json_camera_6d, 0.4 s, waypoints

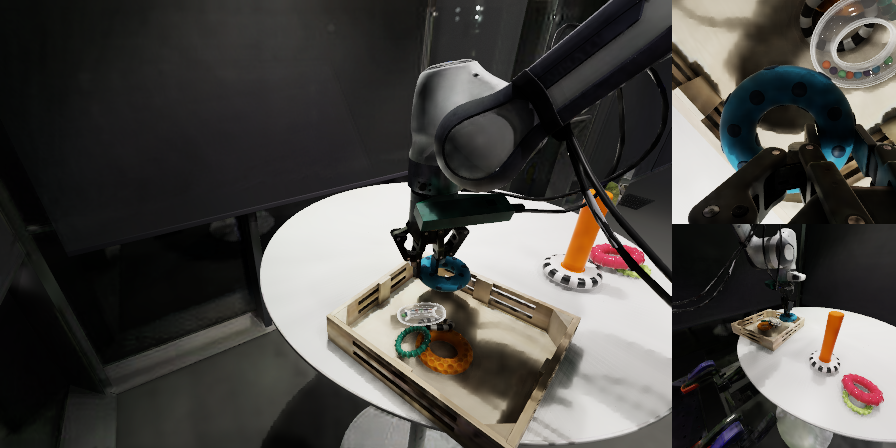R 167 85 605, 5 87 48, -99 10 -8, 30. Camera 444, -4 -88 -47
{"arm": {"position": [0.167, 0.085, 0.605], "rotation": [0.117, 0.476, -0.872, -0.992, 0.097, -0.080], "gripper": 0.030}}

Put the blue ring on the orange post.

{"arm": {"position": [0.283, 0.106, 0.518], "rotation": [0.311, 0.437, -0.844, -0.950, 0.173, -0.260], "gripper": 0.006}}
